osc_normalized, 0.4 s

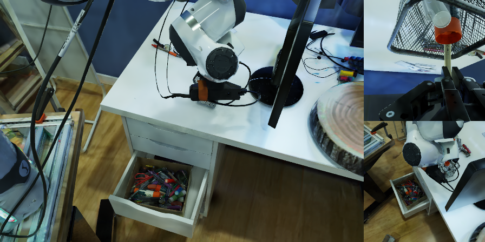R 503 395 140, 5 78 -62, -100 8 1, 10. Camera 362 -338 748, 5 63 -78, 100 -9 0

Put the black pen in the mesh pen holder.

[0.002, -0.007, -0.018, 0.003, 0.002, 0.001, 0.45]
